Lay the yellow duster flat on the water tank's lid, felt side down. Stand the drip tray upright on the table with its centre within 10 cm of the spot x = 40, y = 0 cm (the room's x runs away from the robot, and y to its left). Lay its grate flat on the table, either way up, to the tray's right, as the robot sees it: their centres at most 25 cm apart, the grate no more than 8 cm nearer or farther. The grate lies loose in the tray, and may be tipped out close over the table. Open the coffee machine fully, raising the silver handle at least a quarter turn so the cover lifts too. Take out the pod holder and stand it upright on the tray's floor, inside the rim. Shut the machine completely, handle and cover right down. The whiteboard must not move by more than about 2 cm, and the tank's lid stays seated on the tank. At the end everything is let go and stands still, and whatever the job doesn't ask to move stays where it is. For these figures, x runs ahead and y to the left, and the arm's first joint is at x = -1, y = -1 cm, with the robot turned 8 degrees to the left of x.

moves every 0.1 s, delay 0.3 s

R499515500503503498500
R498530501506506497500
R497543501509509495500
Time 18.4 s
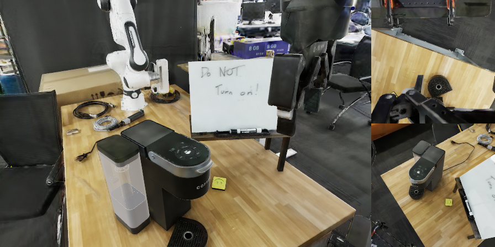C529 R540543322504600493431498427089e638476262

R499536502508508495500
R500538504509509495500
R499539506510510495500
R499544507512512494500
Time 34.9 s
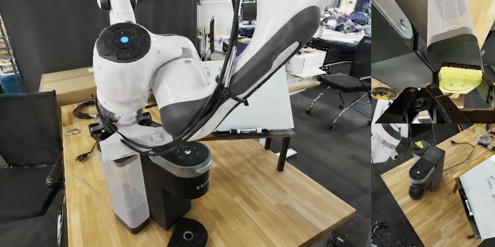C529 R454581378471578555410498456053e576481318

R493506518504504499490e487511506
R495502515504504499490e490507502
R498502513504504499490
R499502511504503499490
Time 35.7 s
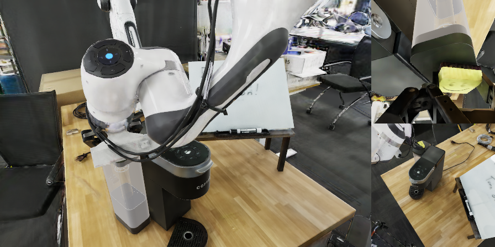C529 R448586382472578555410499456053e570486322

R502501508503503500490
R503501508503503500490
R503501508503503500490
R503501508503503500490
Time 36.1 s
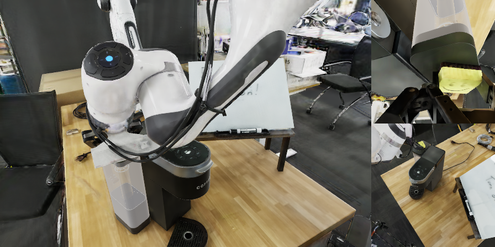C529 R447587383472578556410499456053e569487323

R503501507502503499490
R503501505502503499490
R503501503
R502501501
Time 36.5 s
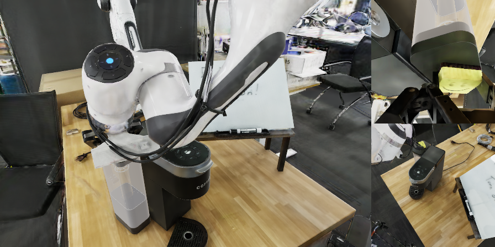C529 R447587384472577557410499457053e569487323

R502501500
hold
hold
hold
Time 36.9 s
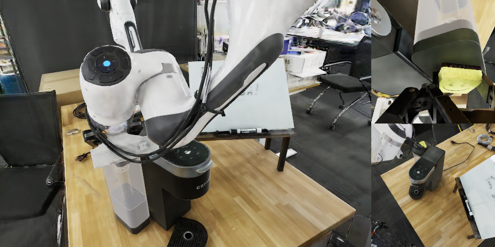C529 R448587385473576559409500459053e569488323

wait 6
R501501500500500500524
R501501500500500500524
R501501500500500500524
R500499499499499500517
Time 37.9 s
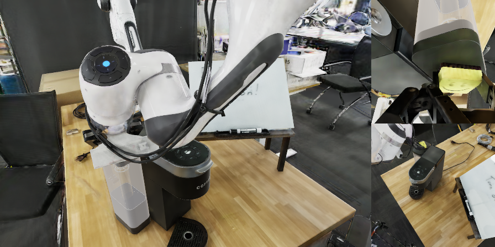C529 R448587385474576559409500459053e568488323

R498495499500499501509
R497493498
R497493498
R497493498
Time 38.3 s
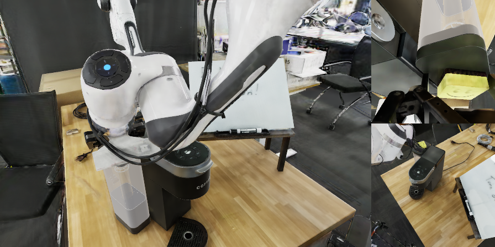C529 R449589385475577559409501460077e568488324

R498493499
R498494499
R499496500
R500498500
R505486490
